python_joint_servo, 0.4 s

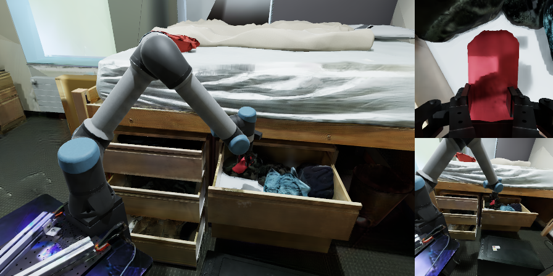R joints -223 -48 100 -146 -79 -36, 596 -308 753, 19 9 -98, -11 -99 -11, 36. Camera -354 -686 1432, 75 46 -48, 52 -85 0
arm.servo_j([-3.893, -0.838, 1.743, -2.555, -1.374, -0.625])
arm.gripper.move(0.036)

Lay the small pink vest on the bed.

arm.servo_j([-3.881, -1.099, 1.704, -2.412, -1.295, -0.047])
arm.gripper.move(0.000)
